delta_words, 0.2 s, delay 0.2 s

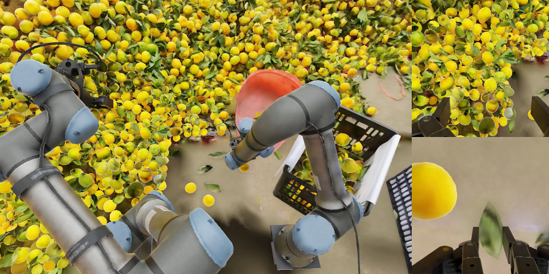R 248 1208 665, 21 98 3, -17 1 99, 28. L -363 631 525, 1 88 47, 100 -2 3, 87. Camera 1239, 0 84 55, 100 0 0

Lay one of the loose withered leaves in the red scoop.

R right 49 up 67 away 54 cw 16 close 1
